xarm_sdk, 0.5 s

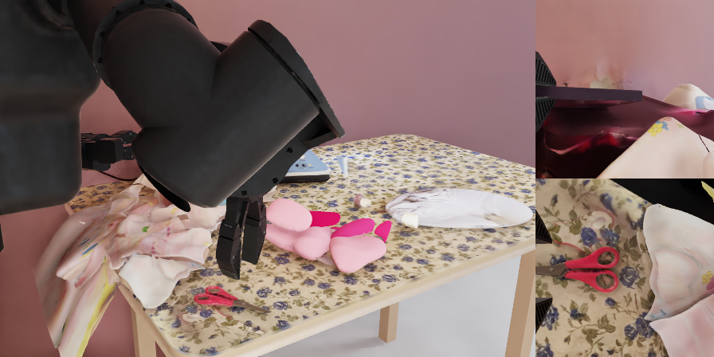R 184 -241 76, -2 10 -99, 94 34 1, 49. L 328 317 132, 93 35 -10, -7 -9 -99, 9. Camera -278 -807 455, 64 70 -32, 74 -68 0
right.set_servo_cartesian([184.1, -240.9, 75.8, 179.3, -5.7, 110.2])
right.set_gripper_position(390)
left.set_servo_cartesian([327.5, 317.3, 132.3, -95.6, -3.7, -68.8])
left.set_gripper_position(72)

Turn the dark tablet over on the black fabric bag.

right.set_servo_cartesian([184.2, -240.7, 75.7, 179.2, -5.8, 110.1])
right.set_gripper_position(385)
left.set_servo_cartesian([336.9, 299.8, 124.8, -95.4, 0.3, -69.5])
left.set_gripper_position(0)
